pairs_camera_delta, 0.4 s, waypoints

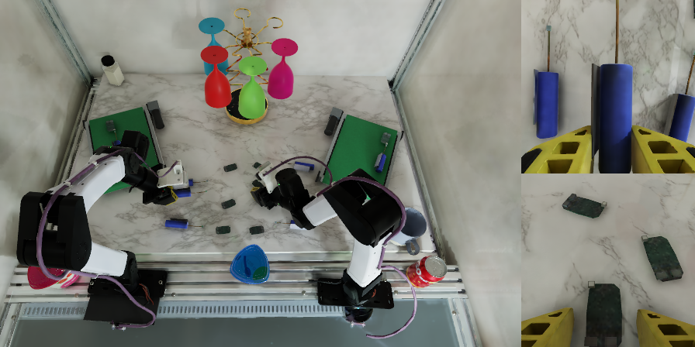R 0 39 1051, -57 -25 78, 73 -59 34, 41. L -250 60 965, 46 38 80, 15 85 -50, 22. Camera 946, 3 -49 -87

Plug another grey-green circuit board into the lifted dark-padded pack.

R: position x=+7 y=+18 z=+9 rotation rx=-5.0 ry=+2.5 rz=-1.9 grip=-41 | L: position x=+13 y=-18 z=+10 rotation rx=-0.3 ry=+3.2 rz=+5.4 grip=-22
